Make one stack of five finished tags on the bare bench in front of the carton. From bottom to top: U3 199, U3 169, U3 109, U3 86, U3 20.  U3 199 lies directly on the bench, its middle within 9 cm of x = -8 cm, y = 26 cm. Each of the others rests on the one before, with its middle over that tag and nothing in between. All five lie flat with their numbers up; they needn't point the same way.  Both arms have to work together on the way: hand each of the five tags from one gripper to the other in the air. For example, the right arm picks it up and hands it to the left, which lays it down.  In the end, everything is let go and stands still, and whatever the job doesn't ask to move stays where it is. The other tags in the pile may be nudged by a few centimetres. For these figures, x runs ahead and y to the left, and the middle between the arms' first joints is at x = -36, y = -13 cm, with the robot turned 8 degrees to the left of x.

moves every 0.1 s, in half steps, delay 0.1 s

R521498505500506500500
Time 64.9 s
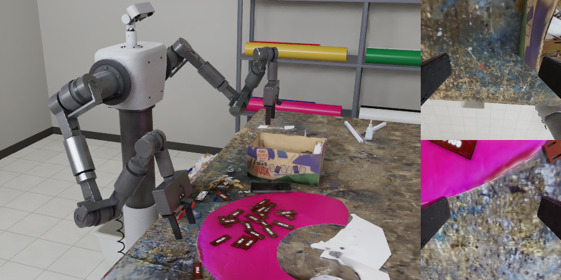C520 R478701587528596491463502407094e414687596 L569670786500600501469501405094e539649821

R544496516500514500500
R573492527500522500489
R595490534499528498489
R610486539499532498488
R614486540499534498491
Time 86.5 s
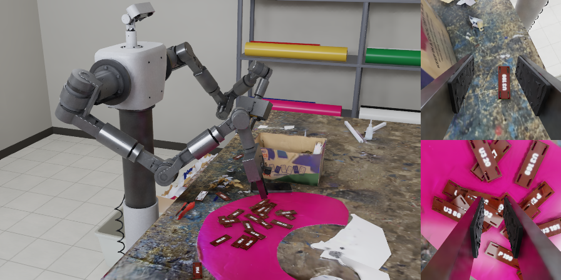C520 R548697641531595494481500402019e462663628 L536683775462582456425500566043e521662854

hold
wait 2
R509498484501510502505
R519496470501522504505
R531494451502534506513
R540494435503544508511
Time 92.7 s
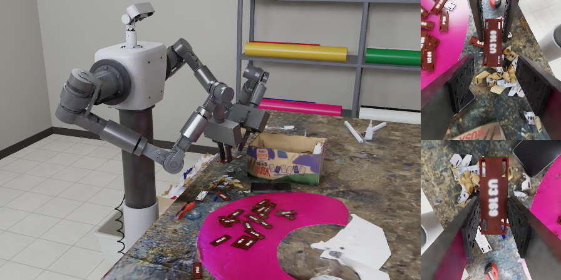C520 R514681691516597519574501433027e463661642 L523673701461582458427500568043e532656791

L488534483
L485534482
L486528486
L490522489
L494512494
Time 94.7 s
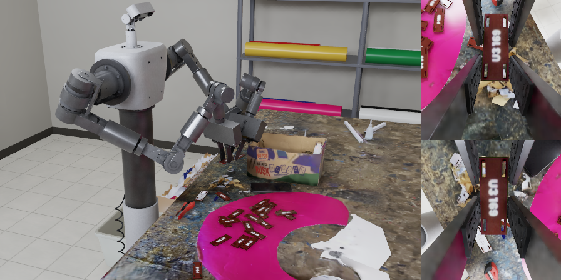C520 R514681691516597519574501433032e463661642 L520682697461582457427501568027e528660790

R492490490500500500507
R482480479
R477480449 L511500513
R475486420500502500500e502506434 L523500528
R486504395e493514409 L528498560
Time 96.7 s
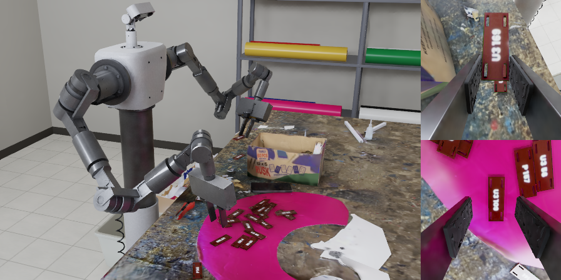C520 R505699593517597517569500428044e432669576 L537688782462582457425500566027e517662858

R499528498 L500514523
R497508499 L500504506
hold
hold
R499512498 L500522500500498500490
R498524494 L500546500
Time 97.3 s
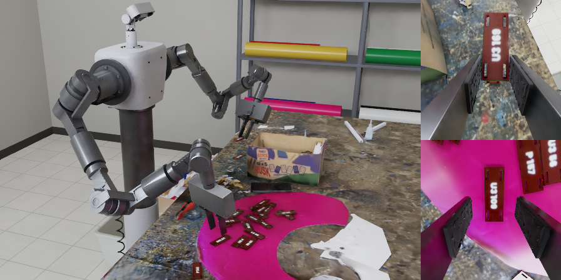C520 R505704592517597517569500428044e429671576 L537691786463582456424500565027e513663862

R495532493 L498568501
R495536493 L498580501498500501490
R497528497 L498568501
R497520499 L497552499
R497514499 L499532498
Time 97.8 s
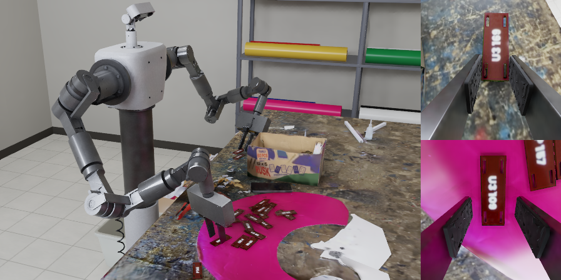C520 R505711591517597517569500428044e425673576 L537708786463581455424501565027e506669862

R498512501 L498520501
R500506500 L500510500
hold
hold
hold
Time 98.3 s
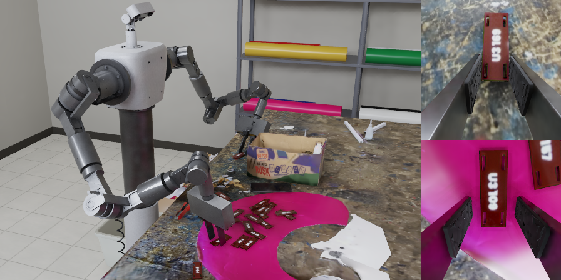C520 R504713591517597517569500428044e424674576 L537712786463581455424501565027e505671861

R500504500 L500500500500500500517
R500506500 L500500500500500500517
R500506500 L500500500500500500507
R500506500
R500504500500500500475
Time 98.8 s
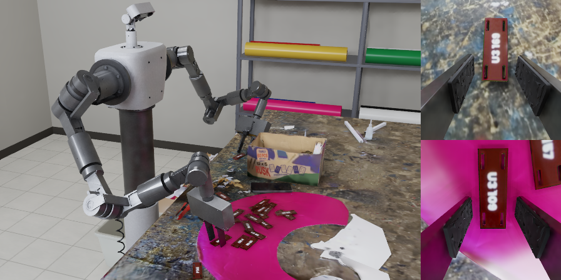C520 R504714591517597517569500428044e424674577 L537712786463581455424501565043e505671861

R499502498500500500475
R497502499500500500490
R499500498500500500493
R500500500500500500493
R500502500500500500493
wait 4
R500482500 L500480500
R500464500 L500462500
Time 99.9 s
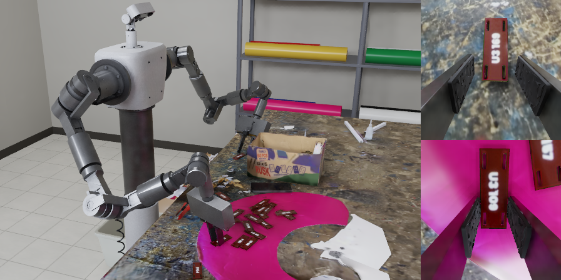C520 R504713591517597517569500428027e424674577 L537711786463581455424500565043e506670861

R502444525 L502430499
R505430549 L500404500
R510444586 L501394472
R511462613500496500490 L501394442499504498500
R510472624 L495416410499508498500
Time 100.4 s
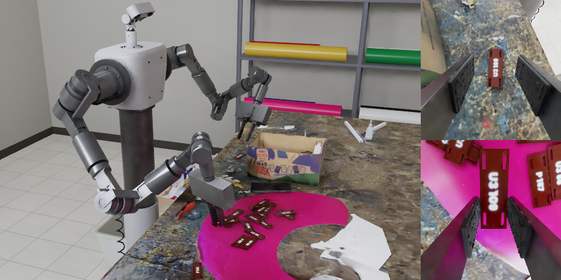C520 R505700604517597517569500428027e433672581 L537690782462581456424500565043e515664858

R512472623 L489440391501510497500
R510472624499496498490 L477454383499506498500
R510472624 L468460382
R510472624500496500490 L464466381
R511470626 L464466381
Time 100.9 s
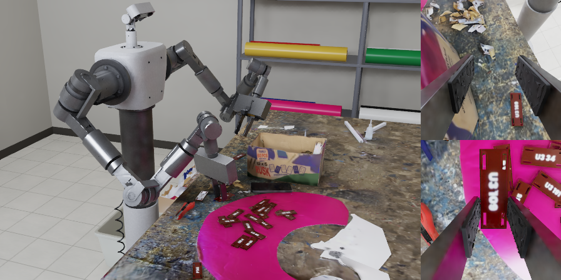C520 R508693636517597517571500429027e447672601 L531676753461582458426500568043e529660835

R511470626500496500490 L471470379
R510472624 L481474375
R510472624500496500490 L491476374
R510470624 L499478373
R510472616501496497490 L500490381
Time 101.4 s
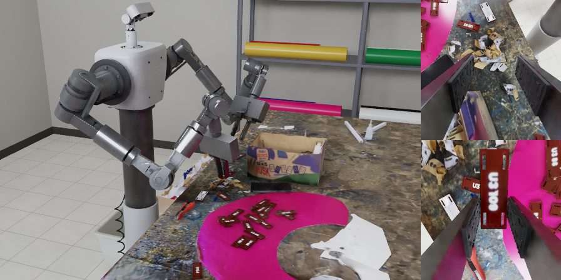C520 R511686668516597518573500431027e459667623 L525669721461582458427500568043e534657807

R508474610 L494500389500498500500
R506482581 L487518428
R504486558 L483532464
R502492529 L489522487
R501496508 L497506497
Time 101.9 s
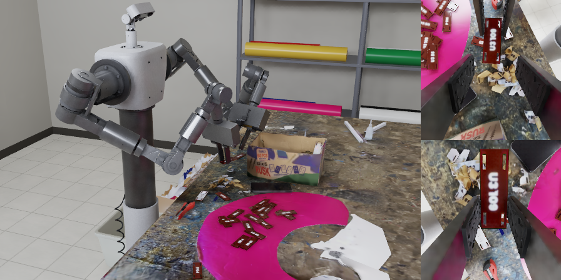C520 R513681690517597518574500433027e463662639 L523672701461582457426500567043e533655792

hold
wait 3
L495512493
L490524489
L486530486500502500500
L486532484
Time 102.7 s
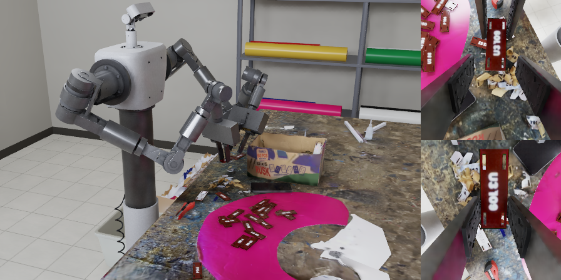C520 R513681691517597519574500433027e464661640 L522676699462582457426501568043e531657791

L487526488
L490522491
L495512493
L497502499
hold
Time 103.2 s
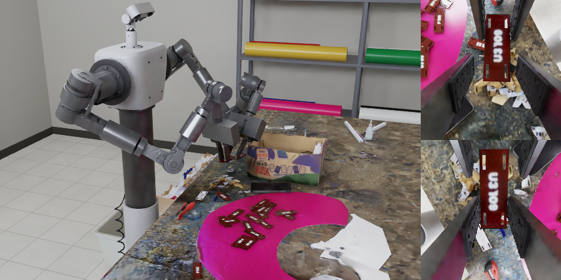C520 R513681691517597519574500433027e464661640 L520681697461582457427500568043e528660790

hold
L500502500499500498475
L500502500499500498475
L500500500500500500491
L500500500498500501492
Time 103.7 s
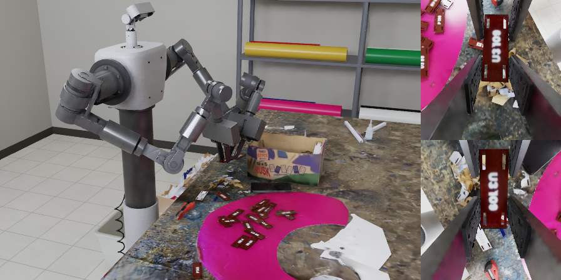C520 R513681690517597518574500432027e464661640 L519681697462582457427501568027e528660790

L500500500498500501492
L500500500500500500492
hold
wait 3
R500500500500498500518
R500500500500498500518
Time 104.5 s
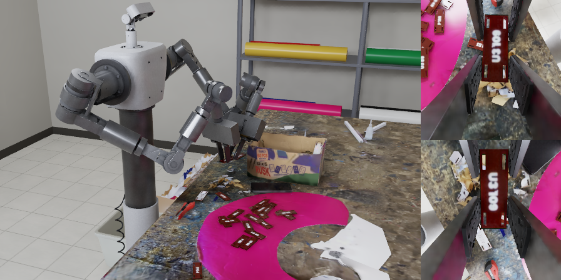C520 R513681691517597518574500432032e464661640 L519681697461582457427501568027e528660790

R493490492500500500507
R485482482
R502488459500498500500 L511500513
R522496437502496499500 L524500525
R555518427502494499500e506496428 L528498556
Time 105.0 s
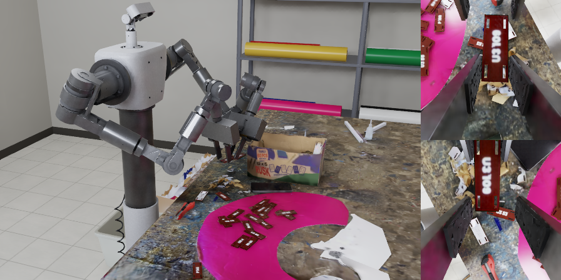C520 R512678685517597519575500434044e464661636 L521681698461581457427501568027e529661793

R579538429504492499500e504496428 L527494582
R587544428503492497500 L516490605
R585544429503492497500 L502488618502502499490
R587542428504492499500 L503492622
R587542428504492499500 L508494623
